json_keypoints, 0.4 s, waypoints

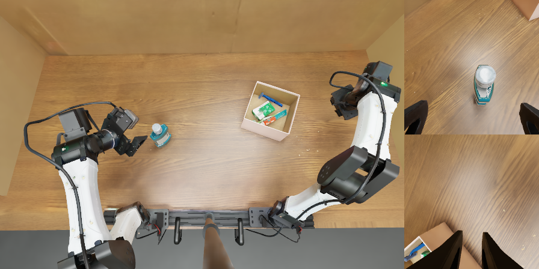R 378 -470 182, 30 -17 -94, -89 -41 -21, 22. L 282 238 233, 53 -50 -69, -71 -70 -5, 82. Camera 32 23 908, 32 0 -95, -2 -100 0
{"right": {"points": [342.4, -449.9, 294.9, 396.7, -461.7, 186.5, 359.3, -478.8, 177.8]}, "left": {"points": [218.3, 297.1, 315.5, 245.8, 201.9, 230.7, 318.5, 273.3, 235.5]}}

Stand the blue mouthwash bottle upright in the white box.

{"right": {"points": [342.3, -449.3, 295.0, 396.5, -461.6, 186.6, 359.0, -478.9, 178.0]}, "left": {"points": [196.1, 307.1, 266.3, 223.1, 205.7, 188.8, 295.7, 277.7, 187.4]}}
